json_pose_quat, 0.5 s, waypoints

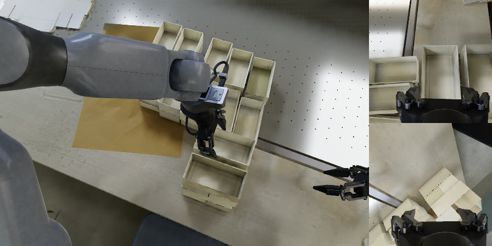R 432 -240 208, -7 78 -62, -77 35 53, 89. L 432 33 199, 2 -38 -92, -100 -5 0, 86. Camera 115 7 967, 39 16 -90, 38 -92 0
{"right": {"position": [0.432, -0.240, 0.208], "rotation": [0.158, -0.401, 0.807, 0.404], "gripper": 0.089}, "left": {"position": [0.432, 0.033, 0.199], "rotation": [0.134, 0.710, -0.677, 0.141], "gripper": 0.086}}

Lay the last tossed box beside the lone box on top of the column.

{"right": {"rotation": [0.157, -0.401, 0.808, 0.403]}, "left": {"position": [0.432, 0.034, 0.201], "rotation": [0.153, 0.712, -0.674, 0.122], "gripper": 0.084}}
